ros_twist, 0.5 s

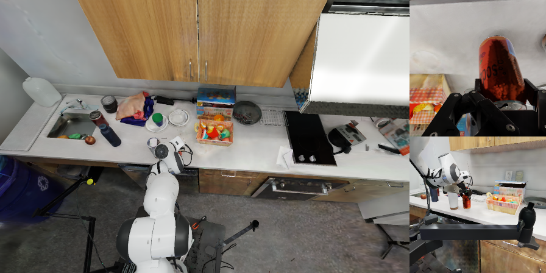R 632 269 313, 49 14 -86, -25 97 1, 65. Camera 188 -96 1340, 49 18 -85, 36 -93 1

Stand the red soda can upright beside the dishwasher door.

twist: {linear: {x: 0.001, y: 0.007, z: -0.030}, angular: {x: 0.00, y: 0.00, z: 0.00}}
gripper: {position: 0.065}
